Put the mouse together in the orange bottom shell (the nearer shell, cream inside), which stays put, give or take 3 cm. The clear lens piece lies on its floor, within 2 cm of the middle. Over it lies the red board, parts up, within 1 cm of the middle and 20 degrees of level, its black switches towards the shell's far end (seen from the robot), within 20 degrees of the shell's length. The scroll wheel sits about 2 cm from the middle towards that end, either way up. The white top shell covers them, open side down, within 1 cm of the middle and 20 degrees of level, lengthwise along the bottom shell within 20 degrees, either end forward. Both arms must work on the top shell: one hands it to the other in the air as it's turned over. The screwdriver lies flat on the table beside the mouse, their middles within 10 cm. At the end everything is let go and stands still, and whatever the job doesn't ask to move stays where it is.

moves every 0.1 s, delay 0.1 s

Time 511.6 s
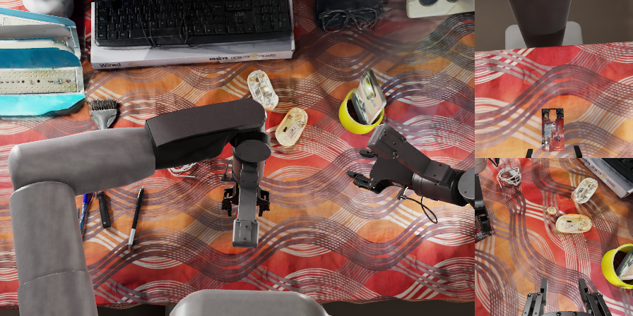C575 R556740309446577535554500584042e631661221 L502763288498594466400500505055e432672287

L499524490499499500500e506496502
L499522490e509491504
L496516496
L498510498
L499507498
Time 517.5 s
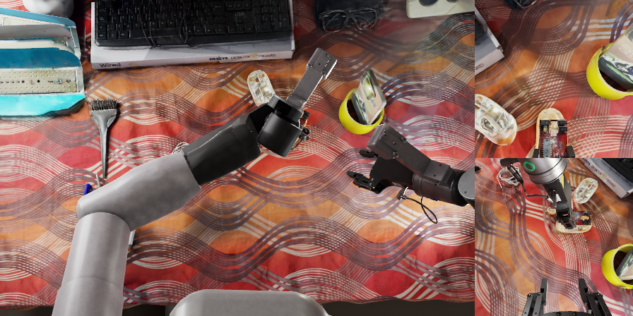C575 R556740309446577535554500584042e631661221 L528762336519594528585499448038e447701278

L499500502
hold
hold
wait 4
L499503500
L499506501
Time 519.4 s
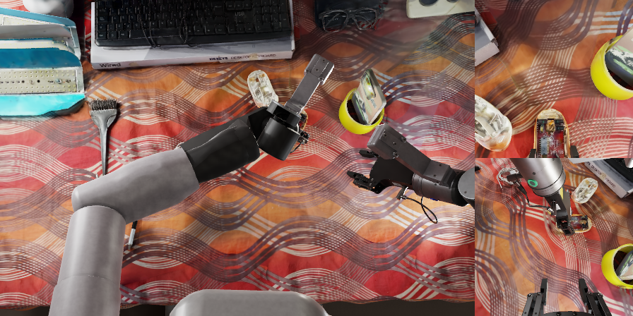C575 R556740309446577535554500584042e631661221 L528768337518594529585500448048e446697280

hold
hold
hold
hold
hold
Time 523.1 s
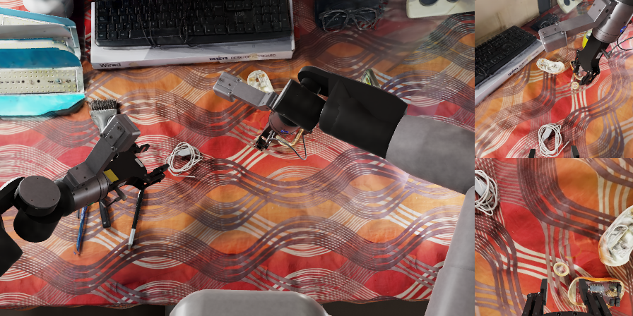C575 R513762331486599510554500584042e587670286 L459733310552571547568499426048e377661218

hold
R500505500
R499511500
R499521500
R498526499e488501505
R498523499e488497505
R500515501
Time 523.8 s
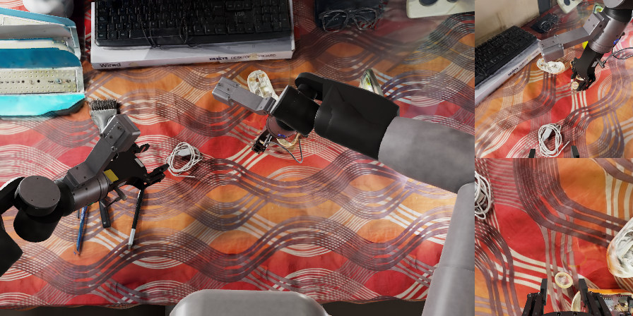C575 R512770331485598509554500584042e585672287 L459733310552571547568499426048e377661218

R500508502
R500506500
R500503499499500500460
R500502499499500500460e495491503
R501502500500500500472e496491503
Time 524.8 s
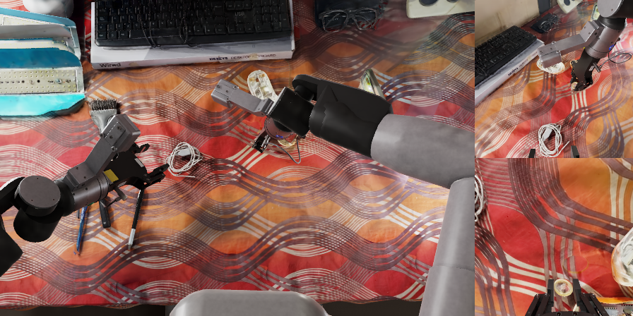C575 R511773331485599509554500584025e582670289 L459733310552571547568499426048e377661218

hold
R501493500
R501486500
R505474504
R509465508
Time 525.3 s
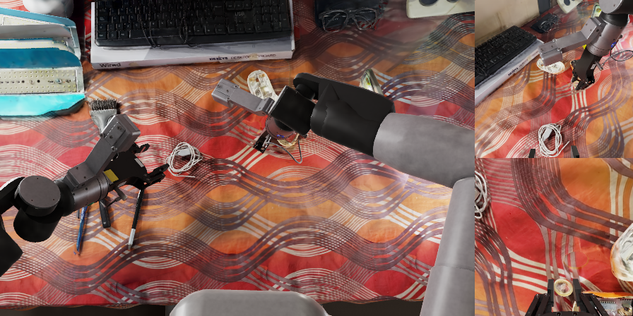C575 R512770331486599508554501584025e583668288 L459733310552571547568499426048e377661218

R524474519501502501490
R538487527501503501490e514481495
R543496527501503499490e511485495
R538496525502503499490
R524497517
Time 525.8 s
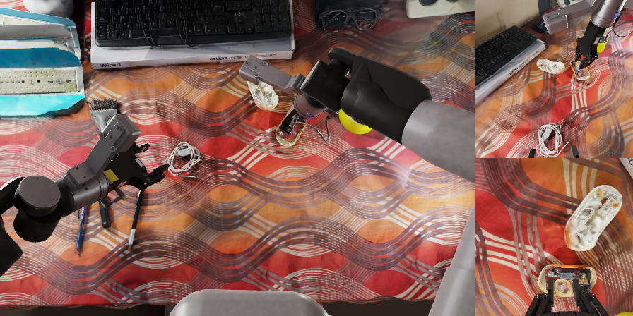C575 R526763339486599508556501583025e589660286 L459733310552571547568499426048e377661218

R516498512
R506498506
R503498504
R500498502
R500498502
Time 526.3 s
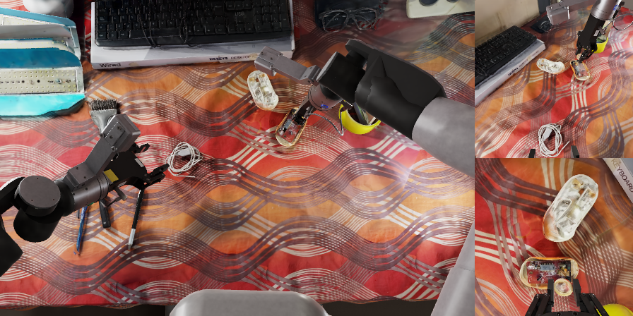C575 R532763343486599509557500582025e590659286 L459733310552571547568499426048e377661218

R500498502
R500498502
R500498501
R499499501
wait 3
R500503500500499500490
R500507501500498500490
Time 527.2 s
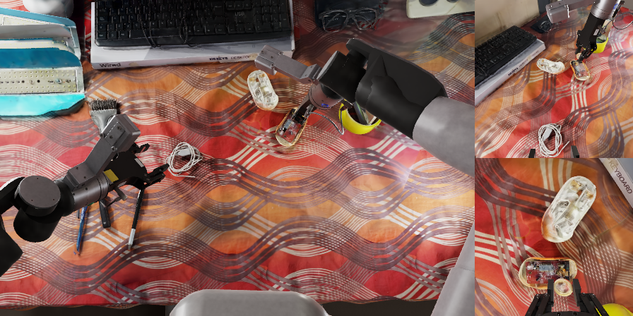C575 R532762343485598510557500582025e590659286 L459733310552571547568499426048e377661218

R500512500500498499490
R499514499499497499490
R499512499
R501509500
R501506499
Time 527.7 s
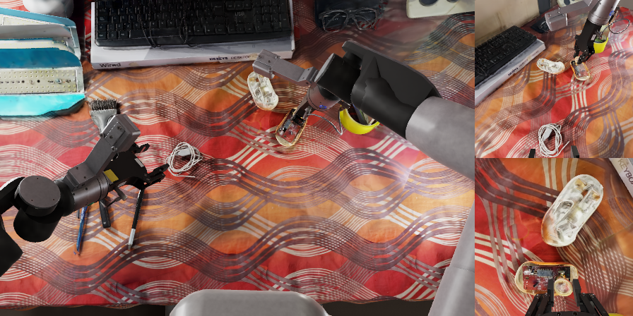C575 R532767344486599509554500584025e588661287 L459733310552571547568499426048e377661218

R500504499
R500502499500500500514
R500501499500500500511
R500501499500500500509
hold
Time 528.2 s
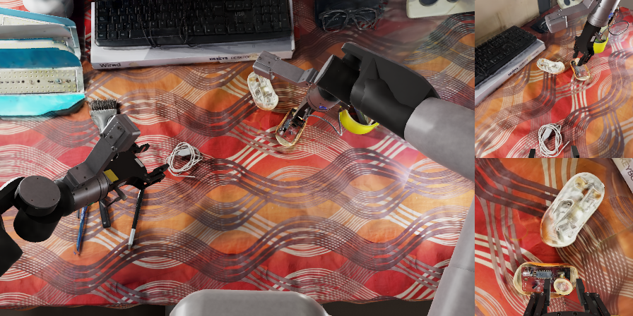C575 R532768344486599509554500584034e588661287 L459733310552571547568499426048e377661218

hold
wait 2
R500492500
R500483500
R494473506501505501533
R488468511502510501533
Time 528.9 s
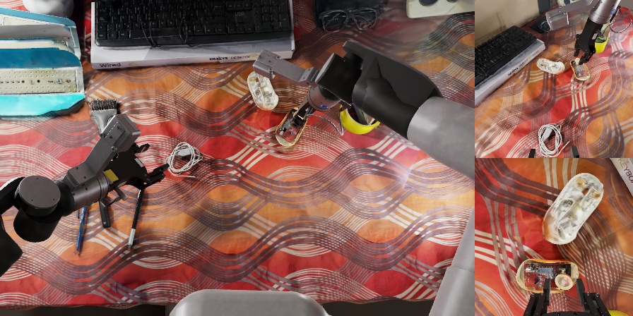C575 R531763344486599509557500582046e587661287 L459733310552571547568499426048e377661218

R473481523504522502522
R461496532504531503505
R459507526502530504500
R463508522502525503500
R475506516502517502500
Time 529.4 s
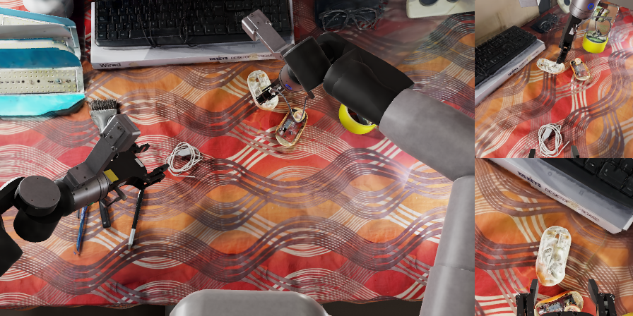C575 R518759356489597521586499551067e580667289 L459733310552571547568499426048e377661218

R482504510501510501500
R493502505500504500500
R496500501
hold
hold
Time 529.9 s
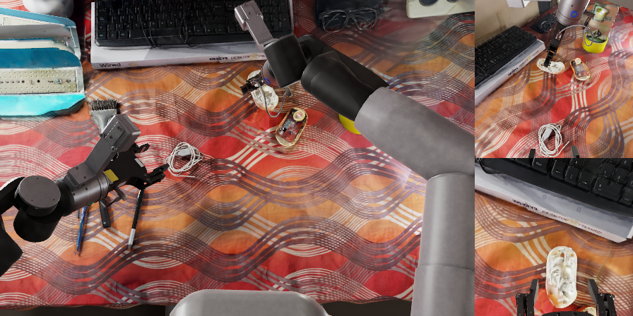C575 R512760360490597523592500540067e572671291 L459733310552571547568499426048e377661218

R499506502
R498513503
R498523505
R497529506500501500500
R498526505
R498520503
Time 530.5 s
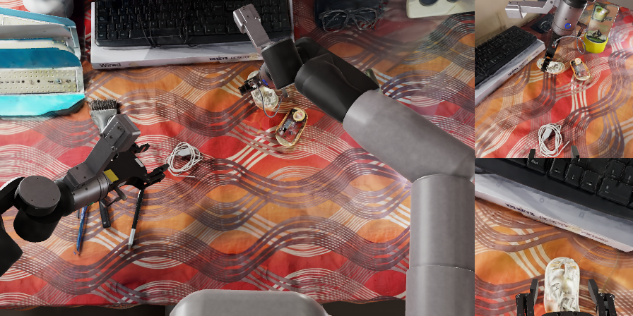C575 R511768362490597524592500539067e568675291 L459733310552571547568499426048e377661218

R499512502
R499507501
R499503501501499500460
R499501501501499500460
R500501499500500500460
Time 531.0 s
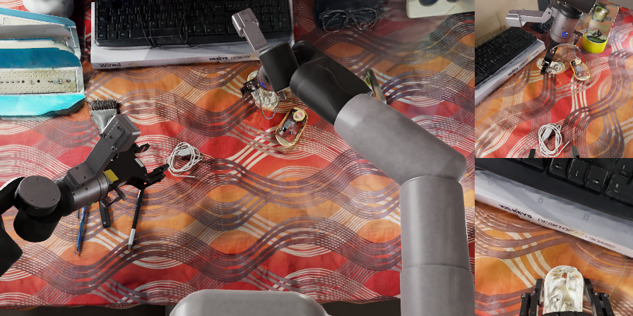C575 R511773363490597524592499540053e565677291 L459733310552571547568499426048e377661218

R501501499500500500460
R500501499500500500460
R500501499499500500460
hold
hold
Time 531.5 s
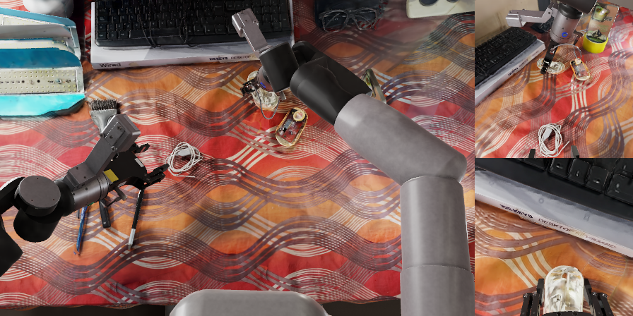C575 R510773363490597524592500540051e565677291 L459733310552571547568499426048e377661218

hold
hold
R500493499 L502499502497500496523
R501486498 L505499504493499492523
R499471498500501505490 L509496511486498484515
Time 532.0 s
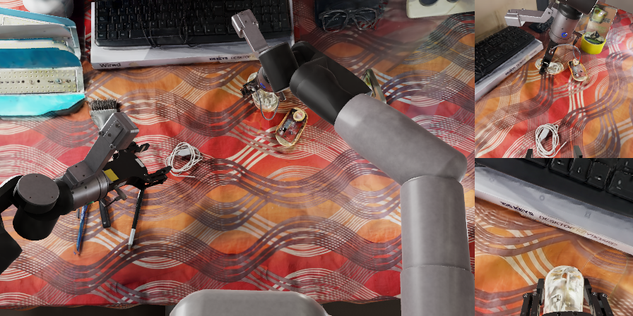C575 R511772362491597523592500540051e566677291 L460733310555571545568494427062e378662219

R497461497500503509490 L513495514480498478500
R496460496500504514490 L512494518479497477500
R493463493499505518490 L512494518478497476500
R492468490498507523490 L513495518478496476500
R489470489498508528490e545515479 L513496518478496476500
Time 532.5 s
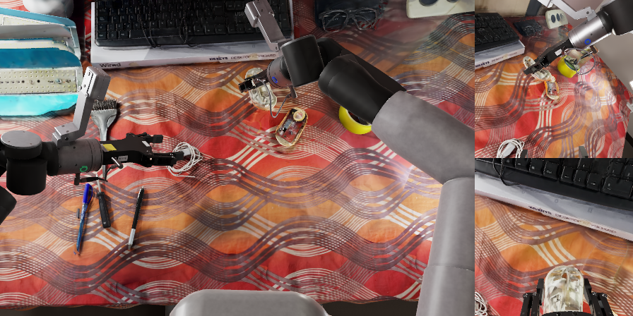C575 R507756358470593521592522534051e581673288 L467730316580555523557442442070e379670231

R489475486497509531490e543525474 L514497515477497476500
R488479484496509532490 L513499515476497477500e516530525
R489480483495509532490 L513499515477497476500e518532523
R489479484495509532490 L514497516477497475500
R490480484496509531490e521533468 L511499513480497479500
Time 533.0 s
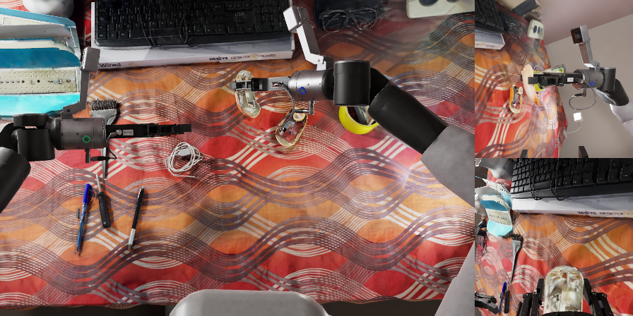C575 R499743350427564524568571518051e600682276 L474727324597521512523405477070e386682244

R490481483496509531490e515536467 L510500511484498483500
R489481483495510533490 L507501507488499489500
R489483483495509531490 L505501505493499493500
R490485485496507527490 L501501502497499497500
R492487487496506523490e495531476
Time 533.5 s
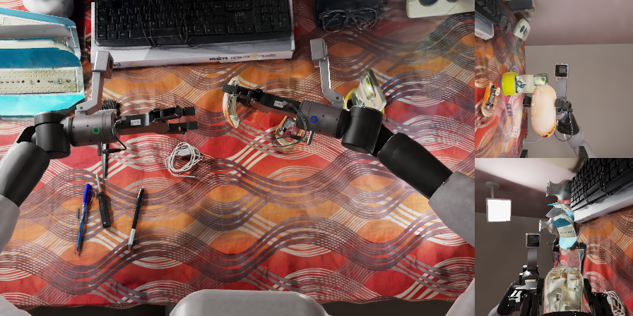C575 R493731342408518534521598504051e606696263 L478727328599500512501400498070e392690250

R494491492497505515490e493528480
R495494494498503510490 Le499493504
R498496498500501505490 Le499493504
R500497501
R501498503 L500498501
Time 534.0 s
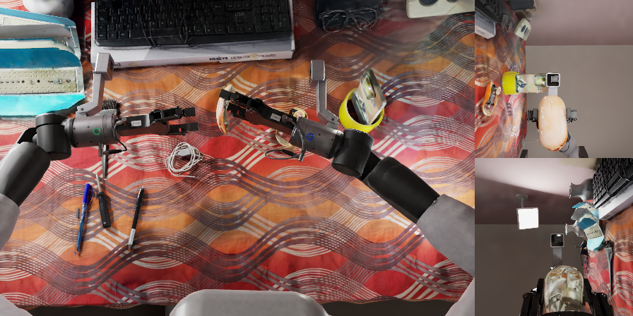C575 R491728339408501538501600499051e604704256 L478727328599500513500400499070e392689251

R501498502
R500497502
R500497502
R500498501
hold
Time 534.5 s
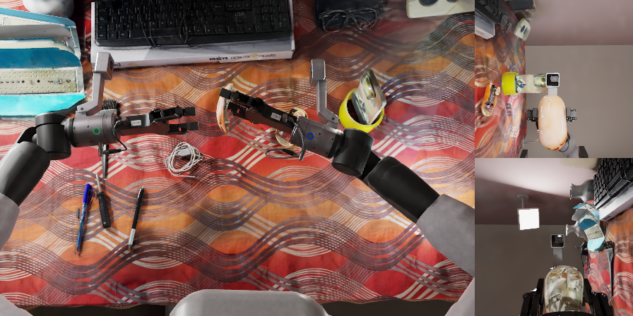C575 R491728339408500538500600500051e604705256 L478727328599500513500400499070e392689251

hold
L506500500
L511500501
L521500501
L529500501
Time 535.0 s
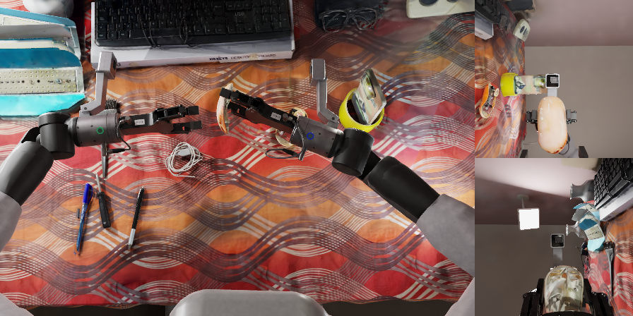C575 R491728339408500538500600500051e604705256 L481727329599500513500400499070e393689252

L529500500
L526500501
L519501501
L515500500
L509501500
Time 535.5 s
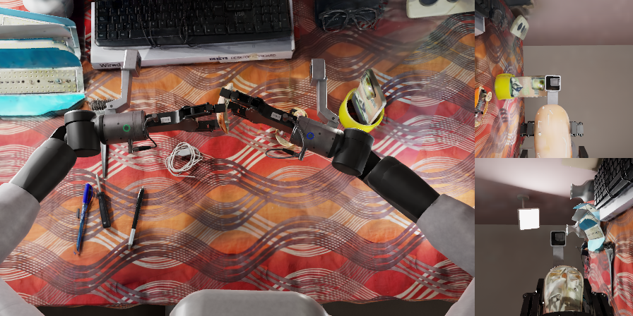C575 R491728339408500538500600500051e604705256 L492727330599500513500400499070e396691255

L506500500
L503500500499500500460
L502500500499500500460
L501501499500500500460
L501500499500500500460
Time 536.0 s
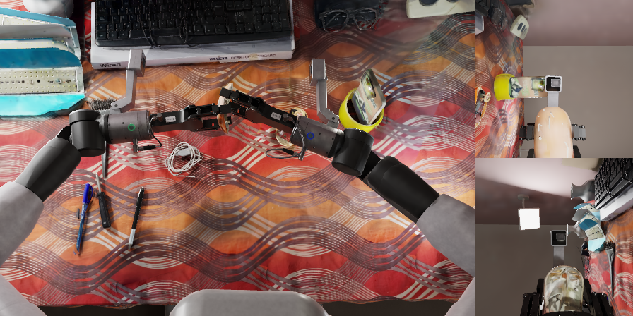C575 R491728339408500538500600500051e604705256 L494727330599500513500400500051e396692255

L501500499500500500460
L501501499500501500460
hold
hold
hold
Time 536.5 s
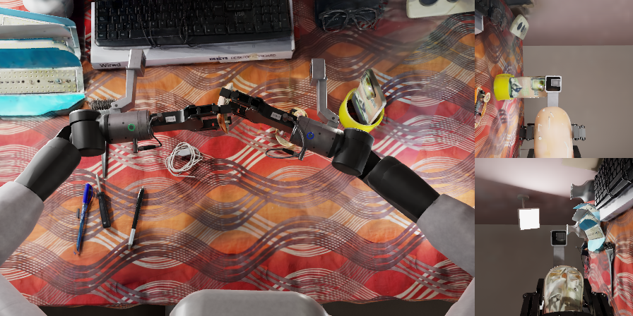C575 R491728339408500538500600500051e604705256 L494727330599500513500400500051e397692255

hold
R500500500500500500514
R500500500500500500514
R500500500500500500512
L499500502
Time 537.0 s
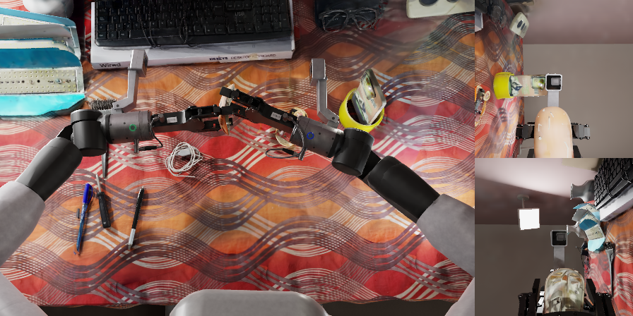C575 R491728339408500538500600500062e605704256 L495727329599500512500400500051e397692256

L499500502
L499500501
hold
R507500497
R514500494
R528503488502499496500
R537504483505497493500e523489477
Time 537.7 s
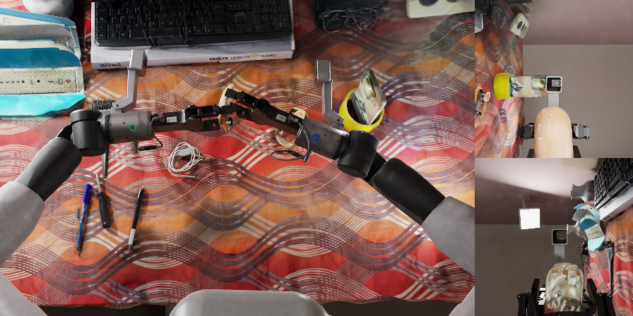C575 R495728337407501538501600501063e607703254 L494727330599500512500400500051e397692256

R542505482509495488500e525484476 L502504501502501505490
R542506482511494485500 L505508502504502511490
R541507482514493480500 L510513504509504520490
R540507483517491476500 L513519505512506528490
R539506483518489475500 L515519506513507530490
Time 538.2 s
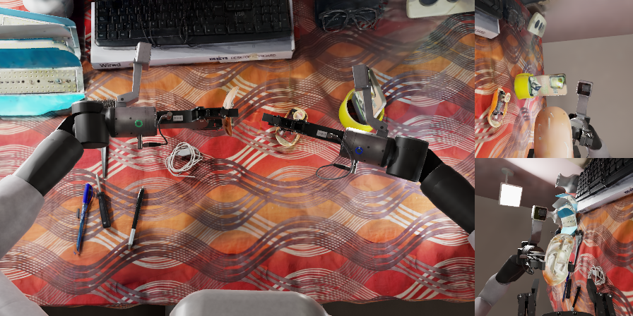C575 R514731328406519529527594523063e619692245 L496734331597522510523403492051e397689258

R539506483519489475500 L517519506514507530490
R539507482519490475500 L518521505514507531490
R539507482519490474500 L519521504514508531490
R539506482519489474500e512473477 L519521504513508530490e528499526
R538505482519489475500e510473476 L519523505513508531490e535501527
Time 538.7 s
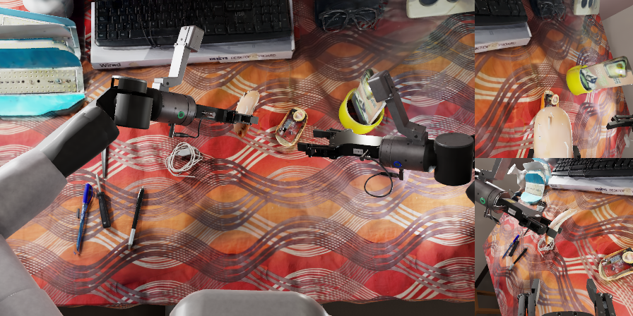C575 R534736319418552524555559559063e628677237 L503747334570571511570436468051e404683269

R538508481518490475500 L520523504513508530490
R538508480517490475500 L520524504513508530490
R533507483515491478500 L516522504511507526490
R528507485513492481500 L516519503509506522490
R519505489508495487500 L510513503506504515490
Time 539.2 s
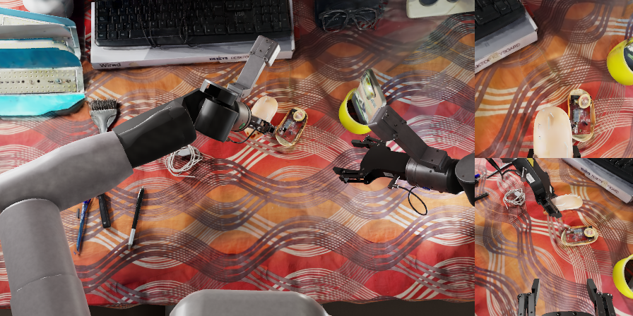C575 R553739311442574533556507583063e631662226 L510761337523594524586492450051e424683282

R512503492504497493500 L508508501504503509490
R506502496502499497500 L501504503502501505490
R503502497 L502501501
R501501498
hold
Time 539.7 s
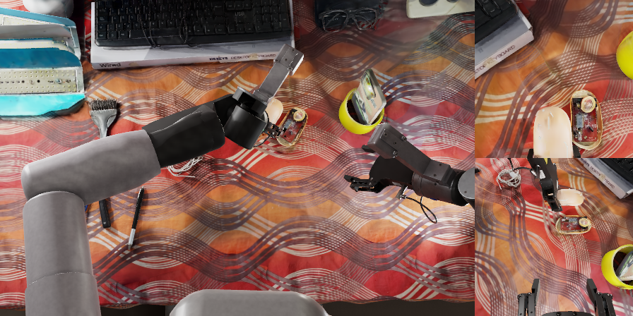C575 R556740309446576535554500584063e631658223 L512763338516595526585500447051e433683285

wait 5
L507500499
L514500499
L530501497
L540501496501500499490
L534508494
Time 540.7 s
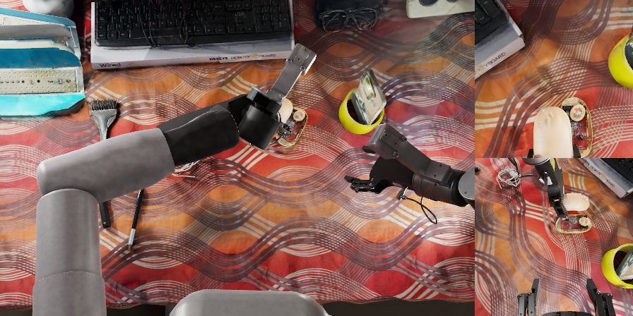C575 R556740309446576535554500584063e631658223 L519763338516595527585501448051e438683286

L520516496
L507516498
L502511498e504511496
L500507500e501509496
L501505498
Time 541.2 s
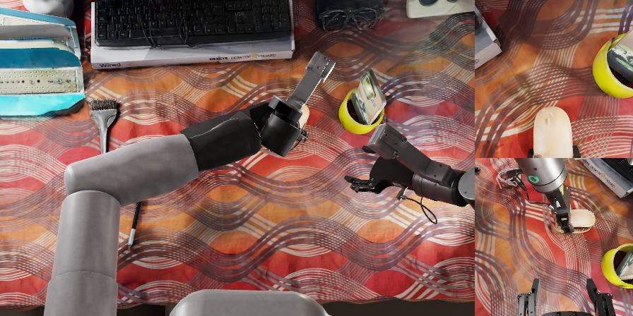C575 R556740309446576535554500584063e631658223 L526768337516595528585501447051e446687285

L501502499499501500514
L502500499500501499514
L501499500500500499512
hold
hold
